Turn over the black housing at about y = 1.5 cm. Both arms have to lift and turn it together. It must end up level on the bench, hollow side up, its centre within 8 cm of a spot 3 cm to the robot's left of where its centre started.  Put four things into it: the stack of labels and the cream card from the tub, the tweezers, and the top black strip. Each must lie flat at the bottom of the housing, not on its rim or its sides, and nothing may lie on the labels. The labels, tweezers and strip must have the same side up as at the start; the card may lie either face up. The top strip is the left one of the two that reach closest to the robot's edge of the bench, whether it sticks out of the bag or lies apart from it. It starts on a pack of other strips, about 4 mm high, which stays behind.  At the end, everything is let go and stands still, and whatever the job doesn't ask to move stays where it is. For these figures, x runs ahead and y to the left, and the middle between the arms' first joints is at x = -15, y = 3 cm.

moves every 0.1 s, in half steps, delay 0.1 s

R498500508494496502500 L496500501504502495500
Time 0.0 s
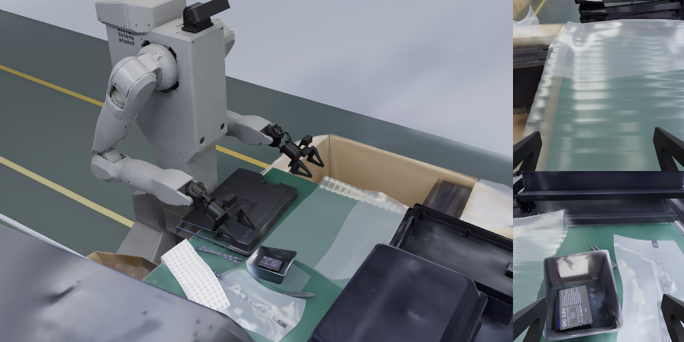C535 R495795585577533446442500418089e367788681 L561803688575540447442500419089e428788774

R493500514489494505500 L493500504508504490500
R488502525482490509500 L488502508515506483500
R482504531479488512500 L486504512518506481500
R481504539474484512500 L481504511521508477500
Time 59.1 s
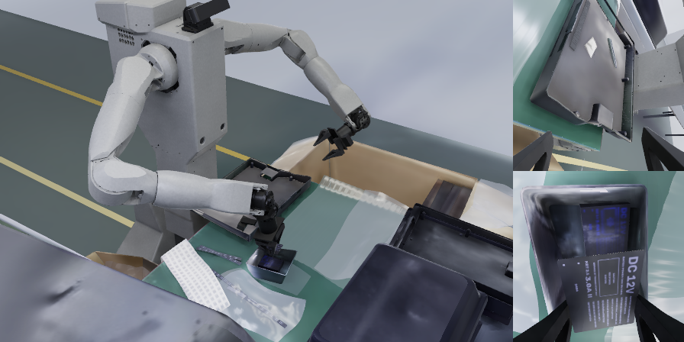C535 R517805581519598508540485590047e403725555 L563798713422540453446418519071e541727810

hold
R506492498
R505494497
hold
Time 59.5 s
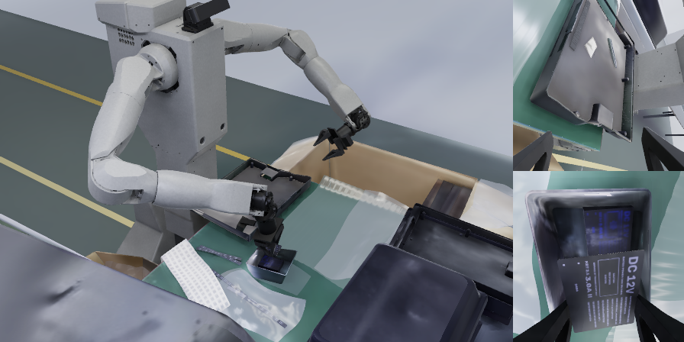C535 R516806581518598508540485590047e403724555 L563798713422540453446418519071e541727810

hold
hold
hold
hold
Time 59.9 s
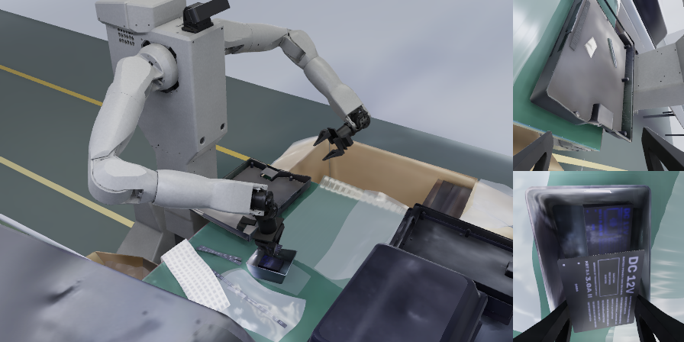C535 R516806581519598508540485590047e404724555 L563798713422540453446418519071e541727810

hold
R501516504
R503534508
R503550512
R498558516
R496546515
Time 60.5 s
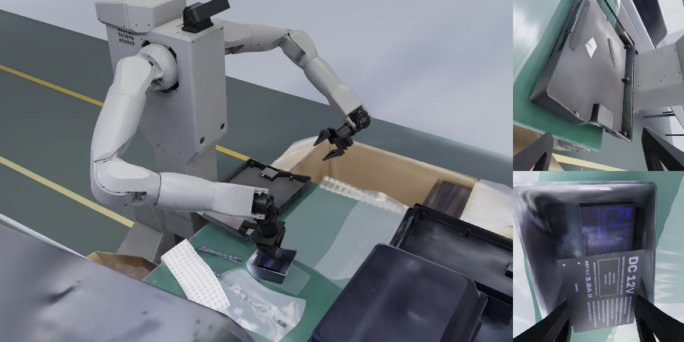C535 R518811582520598507540485590047e405726555 L563798713422540453446418519071e541727810

R498534511
R500528507
R501526504
R499524506
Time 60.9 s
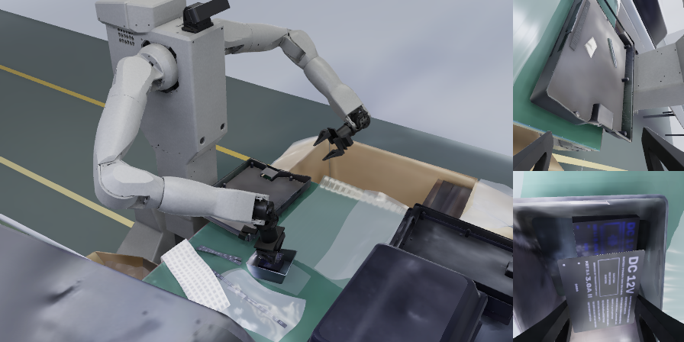C535 R518817583519598508540485590047e407729556 L563798713422540453446418519071e541727810

R496522505
R496520505
R498520504
R499520506
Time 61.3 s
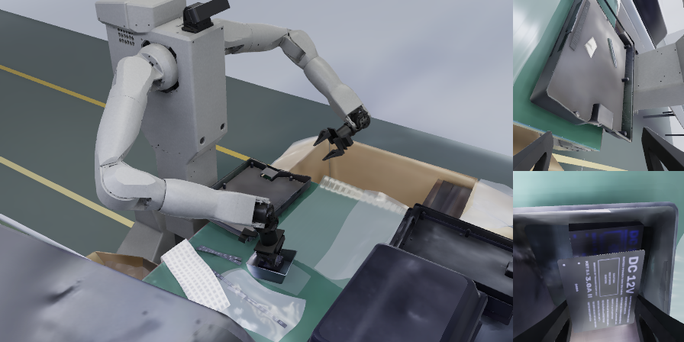C535 R518821584519598508540485590047e407730557 L563798713422540453446418519071e541727810

R499516506
R496510505
R497506502
R498504501
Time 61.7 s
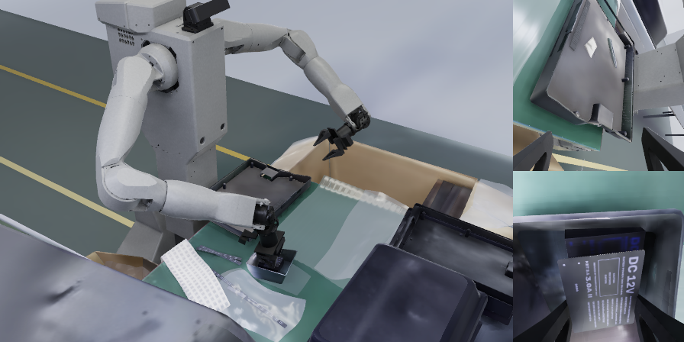C535 R518823584519598508540485590047e408731557 L563798713422540453446418519071e541727810

R498504501
R497504499
R498504501
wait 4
R500506500
R498510501
